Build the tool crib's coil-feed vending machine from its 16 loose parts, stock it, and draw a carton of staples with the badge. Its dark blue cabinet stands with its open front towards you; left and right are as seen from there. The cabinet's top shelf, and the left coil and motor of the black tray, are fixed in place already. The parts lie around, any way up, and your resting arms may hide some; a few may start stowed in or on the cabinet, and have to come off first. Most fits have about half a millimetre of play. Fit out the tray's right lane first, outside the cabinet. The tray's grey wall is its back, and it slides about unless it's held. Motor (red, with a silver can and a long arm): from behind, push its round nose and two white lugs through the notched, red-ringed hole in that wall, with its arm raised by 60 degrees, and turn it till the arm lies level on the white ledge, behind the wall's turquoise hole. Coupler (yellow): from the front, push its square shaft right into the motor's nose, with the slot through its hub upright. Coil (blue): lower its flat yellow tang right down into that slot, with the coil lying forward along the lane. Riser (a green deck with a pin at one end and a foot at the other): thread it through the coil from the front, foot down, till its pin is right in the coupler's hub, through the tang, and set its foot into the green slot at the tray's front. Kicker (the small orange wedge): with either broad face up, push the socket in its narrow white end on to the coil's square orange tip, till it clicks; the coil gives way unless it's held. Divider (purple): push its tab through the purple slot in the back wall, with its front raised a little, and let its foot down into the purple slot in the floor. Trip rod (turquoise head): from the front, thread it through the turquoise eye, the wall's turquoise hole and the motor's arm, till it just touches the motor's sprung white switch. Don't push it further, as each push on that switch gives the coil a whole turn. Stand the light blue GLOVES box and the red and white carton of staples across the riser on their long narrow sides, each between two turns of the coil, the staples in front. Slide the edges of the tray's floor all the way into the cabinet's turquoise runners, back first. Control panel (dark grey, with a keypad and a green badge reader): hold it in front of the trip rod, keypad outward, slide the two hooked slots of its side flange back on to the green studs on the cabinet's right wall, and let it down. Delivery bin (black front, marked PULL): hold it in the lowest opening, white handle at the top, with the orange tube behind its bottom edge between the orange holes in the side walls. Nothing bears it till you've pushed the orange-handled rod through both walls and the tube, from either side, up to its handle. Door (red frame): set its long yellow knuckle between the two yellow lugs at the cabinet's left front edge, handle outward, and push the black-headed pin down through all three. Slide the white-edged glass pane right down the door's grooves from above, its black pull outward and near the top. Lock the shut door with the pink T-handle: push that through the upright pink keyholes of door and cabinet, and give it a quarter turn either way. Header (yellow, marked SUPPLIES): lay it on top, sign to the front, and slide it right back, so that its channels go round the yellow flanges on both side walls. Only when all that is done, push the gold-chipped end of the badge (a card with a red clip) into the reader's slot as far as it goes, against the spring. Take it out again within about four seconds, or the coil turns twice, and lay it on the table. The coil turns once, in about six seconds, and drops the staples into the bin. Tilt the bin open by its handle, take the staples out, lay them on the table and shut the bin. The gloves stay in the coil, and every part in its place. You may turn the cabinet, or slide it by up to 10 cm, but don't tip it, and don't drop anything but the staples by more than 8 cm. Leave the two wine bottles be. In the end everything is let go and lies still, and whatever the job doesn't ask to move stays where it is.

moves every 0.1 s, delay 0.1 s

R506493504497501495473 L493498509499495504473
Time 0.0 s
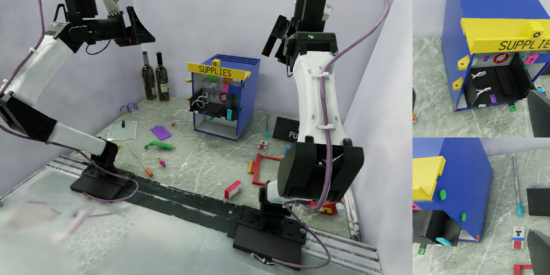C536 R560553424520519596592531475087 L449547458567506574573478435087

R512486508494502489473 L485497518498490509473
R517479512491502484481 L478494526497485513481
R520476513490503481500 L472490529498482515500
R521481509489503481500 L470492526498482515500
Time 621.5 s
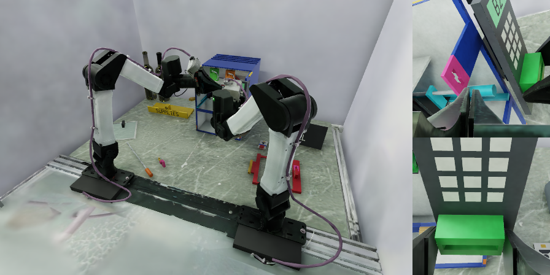C536 R532614458541501591591499459046 L516595467598491483488542410000

R498501499
hold
R500502500
R500502500
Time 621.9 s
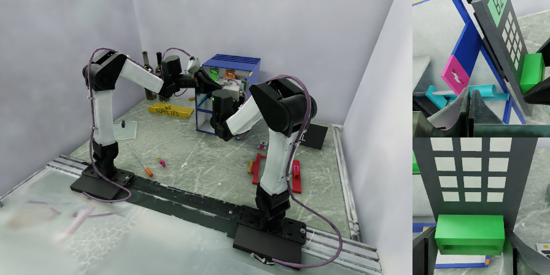C536 R531613458541501591591500459046 L516595467598491483488542410000

R500502500
R500502500
R500502500
R500502500
R500502500
R502502500
R503502500
R504502500499501500490
R505502500
R505502500
R505502500
R505502500
R504502500
R503502500
R503502500
R503502500
R503501500
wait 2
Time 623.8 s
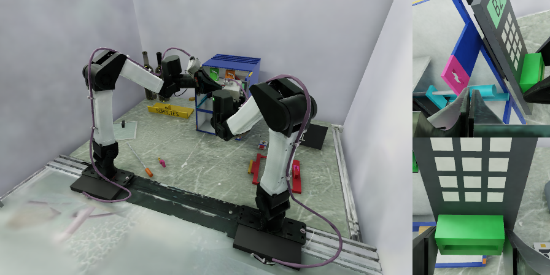C536 R532614458541502591591499459046 L516595467598491483488542410000

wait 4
R498500497
R497500494
R497500494
R495501496500499500490
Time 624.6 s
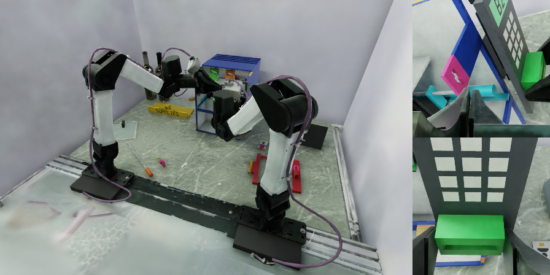C536 R533614457542502591591499458046 L516595467598491483488542410000

R492501499500498500490
R490503500500496501490
R488503500500495501490
R488503500500496501490
R489502500500496500490
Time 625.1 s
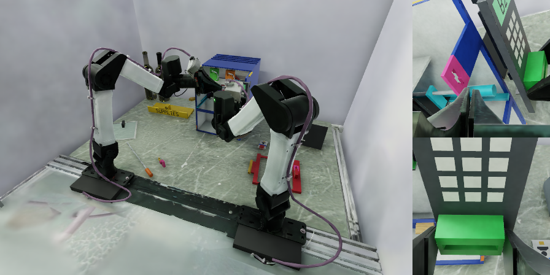C536 R533615457541502591591500459046 L516595467598491483488542410000

R490501500500497500490
R490501500500497500490
R491501500
R491501500
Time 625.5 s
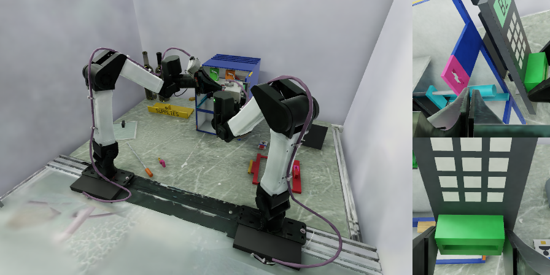C536 R532615457540502591591500460046 L516595467598491483488542410000

R492501500
R495501501
R498501501
hold
